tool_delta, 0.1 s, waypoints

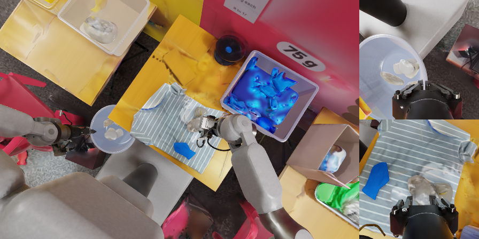R 89 952 32, -29 96 6, 19 0 98, 40. L -427 1054 8, 26 96 3, -96 26 -13, 4. Camera 972, 0 100 6, 100 0 0

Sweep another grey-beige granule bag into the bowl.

R516496506501500501501 L499500500500500500496
